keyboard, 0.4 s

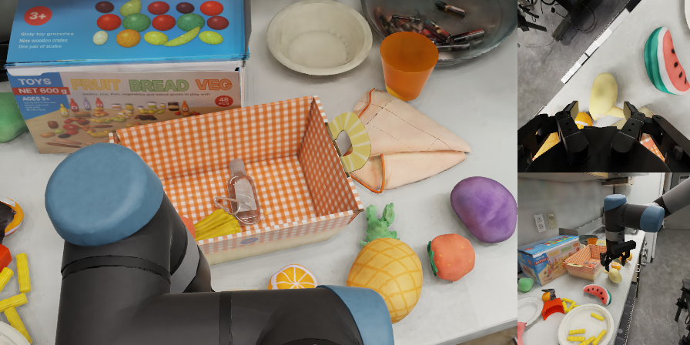R -64 685 290, 16 98 10, -87 9 48, 72. Camera 775, 0 82 57, 100 0 0

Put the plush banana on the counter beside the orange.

> d24 r58 s7 i1 q11 j9 z13
